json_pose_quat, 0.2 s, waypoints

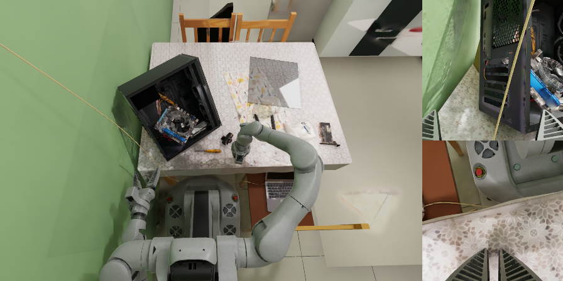R 477 -224 22, 0 -1 -100, 21 98 -1, 12. L 356 267 181, 94 2 -35, 14 -94 30, 119. Camera 60 -46 1242, 40 -1 -92, -2 -100 1
{"right": {"position": [0.477, -0.224, 0.022], "rotation": [0.001, 0.108, 0.994, -0.005], "gripper": 0.012}, "left": {"position": [0.356, 0.267, 0.181], "rotation": [0.084, 0.810, 0.143, 0.563], "gripper": 0.119}}

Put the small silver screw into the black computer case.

{"right": {"position": [0.477, -0.221, 0.020], "rotation": [0.001, 0.090, 0.996, 0.000], "gripper": 0.013}}
